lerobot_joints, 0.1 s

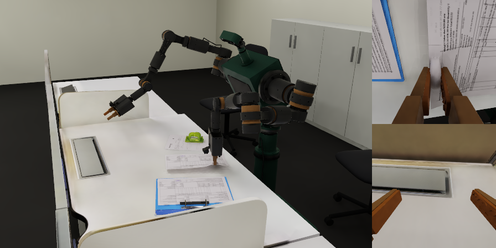R joints 46 79 92 78 -19 -31 5, 706 -352 131, 86 6 -50, 8 -100 1, 72. L joints -43 64 22 -126 -92 70 -82, 320 238 52, 0 0 -100, -28 -96 0, 8. Camera 988 1673 812, -32 -88 -34, -94 35 0
{"right_j1.pos": 45.9, "right_j2.pos": 78.7, "right_j3.pos": 91.8, "right_j4.pos": 77.9, "right_j5.pos": -19.4, "right_j6.pos": -30.7, "right_j7.pos": 4.5, "right_grip.pos": 100, "left_j1.pos": -42.8, "left_j2.pos": 64.3, "left_j3.pos": 21.8, "left_j4.pos": -126.2, "left_j5.pos": -91.6, "left_j6.pos": 70.2, "left_j7.pos": -82.0, "left_grip.pos": 11}

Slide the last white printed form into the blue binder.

{"right_j1.pos": 45.9, "right_j2.pos": 78.7, "right_j3.pos": 91.8, "right_j4.pos": 77.9, "right_j5.pos": -19.4, "right_j6.pos": -30.7, "right_j7.pos": 4.5, "right_grip.pos": 99, "left_j1.pos": -43.2, "left_j2.pos": 58.2, "left_j3.pos": 23.0, "left_j4.pos": -123.3, "left_j5.pos": -92.1, "left_j6.pos": 70.9, "left_j7.pos": -73.0, "left_grip.pos": 0}
